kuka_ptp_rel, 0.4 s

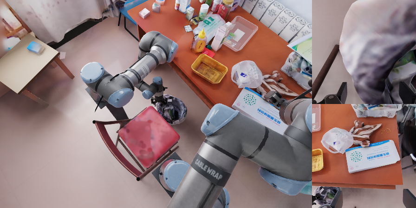R joints -72 -52 -112 -77 83 15, 371 -362 1219, 50 3 -87, 1 -100 -3, 88. L joints -79 -192 -102 10 74 -29, 326 161 238, -17 -31 -93, 67 -73 12, 77. Camera -61 -237 1779, 23 27 -94, 76 -65 0

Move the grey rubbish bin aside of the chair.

L: PTP_REL {A1 -0.30, A2 -0.56, A3 0.70, A4 -0.05, A5 -0.07, A6 -0.30}
L: GRIP(77.2)
